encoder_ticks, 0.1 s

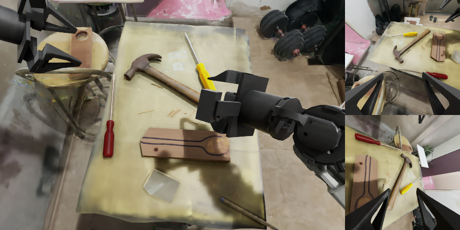R joints 2 -38 32 121 28 -26 33, 467 -56 156, 61 54 -58, 76 -18 63, 59. L joints 15 45 -20 -94 6 20 66, 584 227 174, 22 -71 -67, -97 -23 -7, 89. Camera 251 24 513, 44 -1 -90, -2 -100 0
2069,1613,2415,3430,2364,1749,2428,59,2219,2558,1821,979,2118,2277,2801,89

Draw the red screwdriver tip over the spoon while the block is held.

1989,1607,2489,3410,2414,1771,2511,60,2315,2545,1743,1047,2085,2229,2901,89
